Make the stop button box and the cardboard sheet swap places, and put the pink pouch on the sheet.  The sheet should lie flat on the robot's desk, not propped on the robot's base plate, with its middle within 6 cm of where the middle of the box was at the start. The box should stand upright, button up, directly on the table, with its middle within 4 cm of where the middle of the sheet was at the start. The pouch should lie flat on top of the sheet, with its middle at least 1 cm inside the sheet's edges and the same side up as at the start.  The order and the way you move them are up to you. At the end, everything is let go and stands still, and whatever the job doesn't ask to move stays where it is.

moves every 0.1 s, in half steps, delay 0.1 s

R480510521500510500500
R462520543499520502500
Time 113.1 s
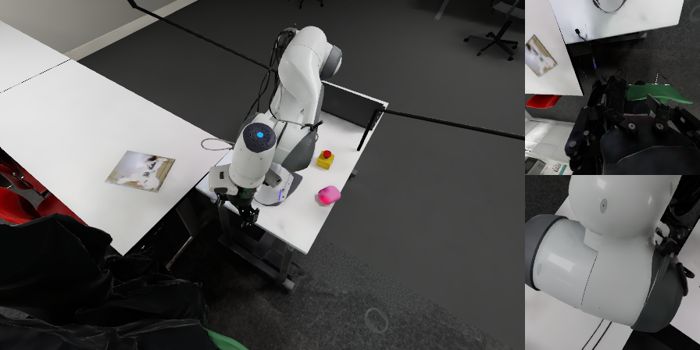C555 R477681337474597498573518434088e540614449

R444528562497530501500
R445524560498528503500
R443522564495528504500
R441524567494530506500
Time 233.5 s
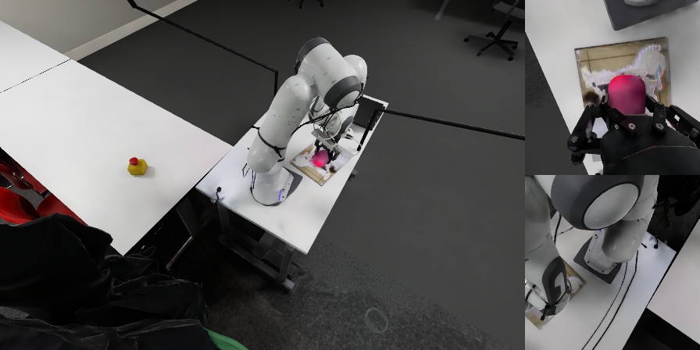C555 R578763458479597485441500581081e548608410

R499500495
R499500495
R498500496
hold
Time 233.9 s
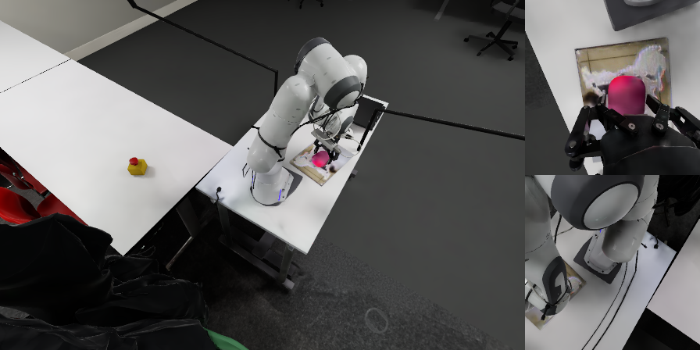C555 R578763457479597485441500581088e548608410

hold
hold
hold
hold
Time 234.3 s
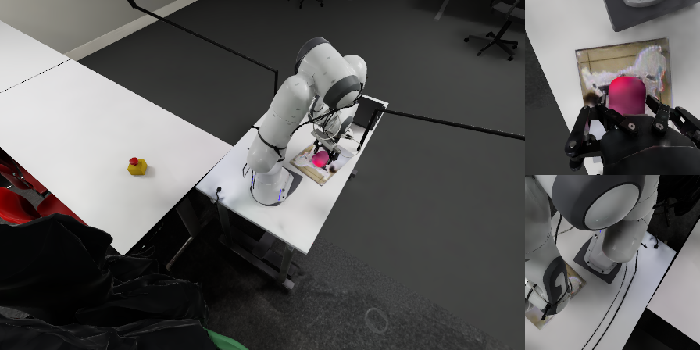C555 R578763457479597484442501581088e547607411

R500480500
R500462500
R501436503
R501418498
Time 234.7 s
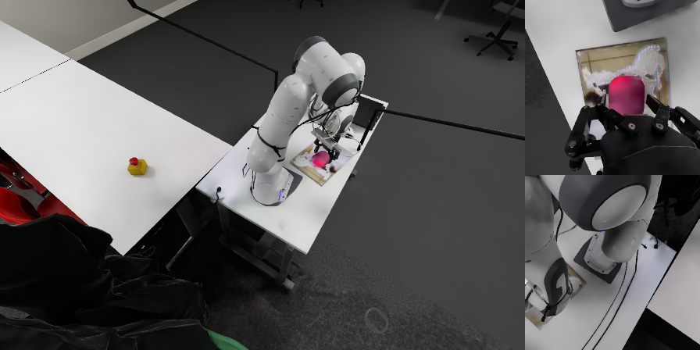C555 R578761458480597486443500582088e544606412

R508396495
R505416489495494501500
R511404490491492499500
R514388499493492500500
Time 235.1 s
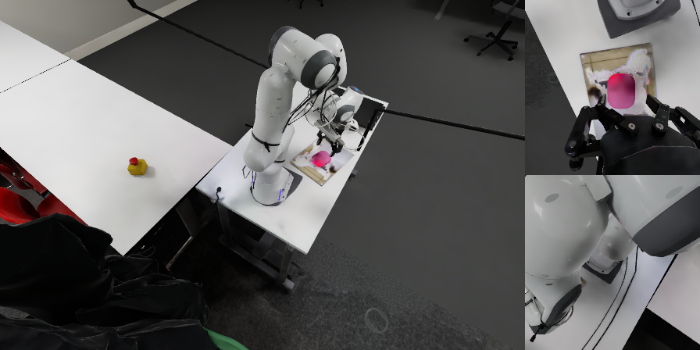C555 R579749459479597488444499583088e526600421

R519368511497494501500
R515394518499494502500
R506428518502494501500
R495464516504494505500
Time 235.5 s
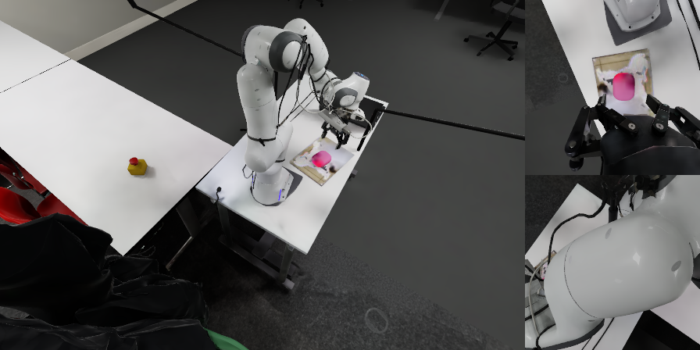C555 R583734458482597483443504582088e507600432

R487486513506494509500
R486494515507496511500
R485496517507496511500
R489496519506498509500
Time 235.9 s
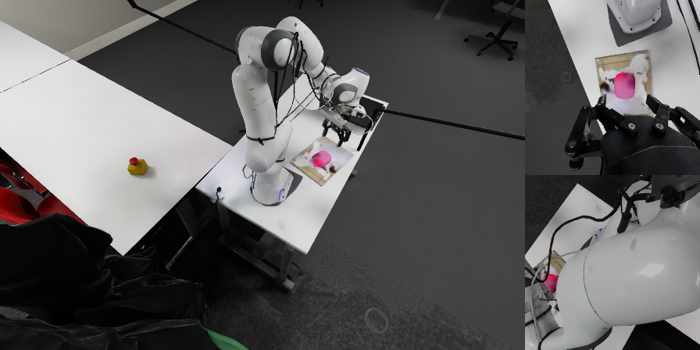C555 R583732458483597482442505582088e503601434

R494496517506498506500
R496496514504498505500
R499498509
R500500504
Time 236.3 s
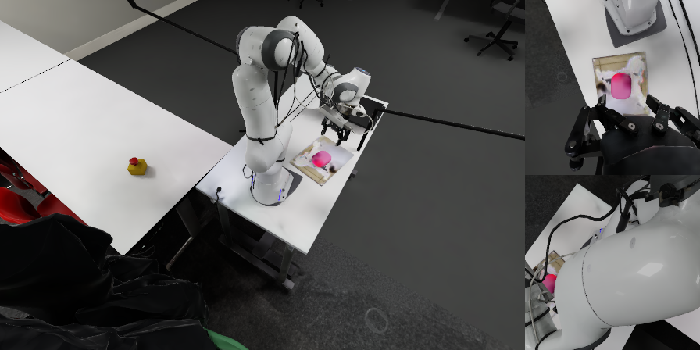C555 R582731460480597484441501581088e503601434

hold
hold
hold
hold
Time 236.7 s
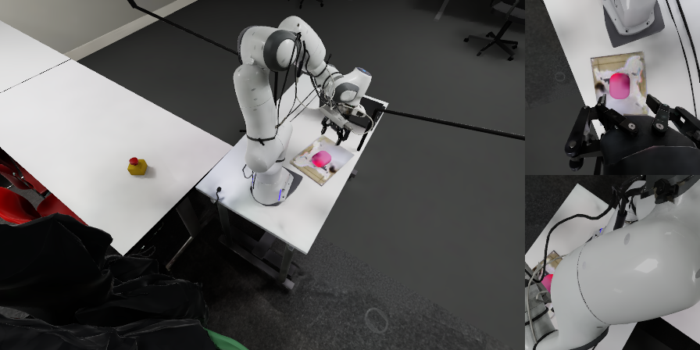C555 R582731460479597485441500581088e504601433

hold
hold
hold
hold
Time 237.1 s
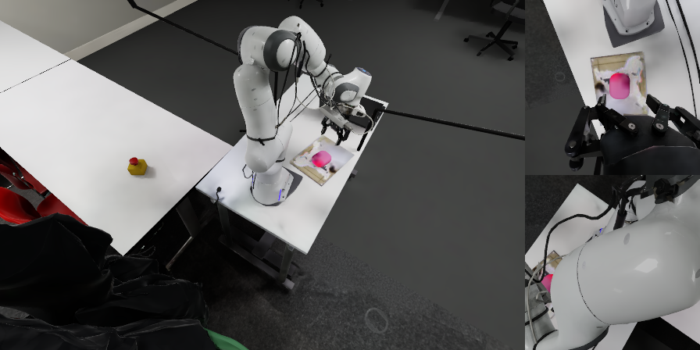C555 R582731460479597485441500581088e504601433

hold
hold
hold
hold
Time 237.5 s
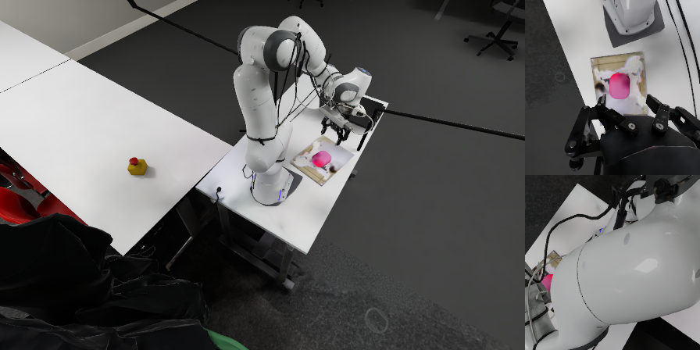C555 R582731460479597485441500581088e504601433

hold
hold
hold
hold
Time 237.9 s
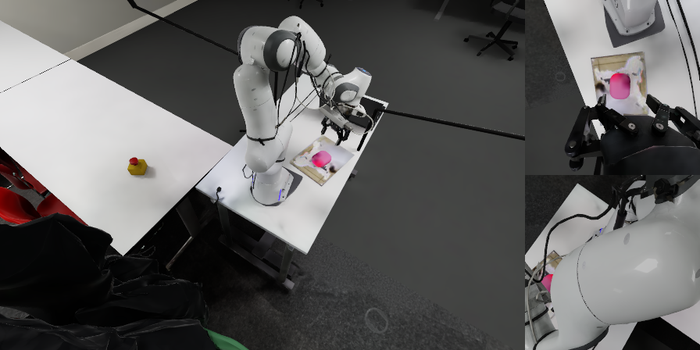C555 R582731460479597485441500581088e504601433

done
